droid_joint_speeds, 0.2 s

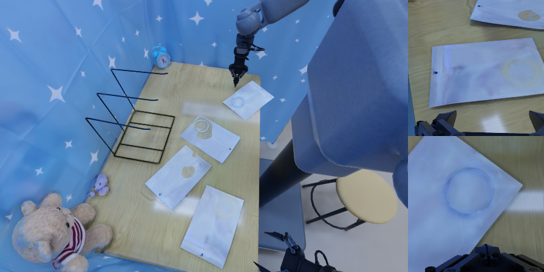R joints 45 -12 -112 110 0 -9 -57, 243 -415 48, 0 17 -99, 100 1 0, 0. L joints 148 -69 -59 -129 -16 1 22, 117 300 103, 65 -26 -71, -37 -93 0, 89. Camera 289 319 764, 8 -49 -87, -99 -16 0

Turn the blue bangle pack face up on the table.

[-0.08, -0.62, 0.16, 0.30, -0.11, -0.04, 0.11, 0.69, 0.00, 0.00, 0.00, 0.00, 0.00, 0.00, 0.00, 0.00]
